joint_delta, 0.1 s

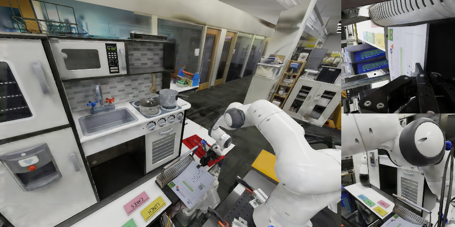R joints -27 76 -12 -85 62 96 102, 462 -123 74, 6 89 -44, -3 -44 -90, 2. Camera 79 524 907, 66 -58 -48, -63 -77 6

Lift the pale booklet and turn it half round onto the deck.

R495535499546488490505498
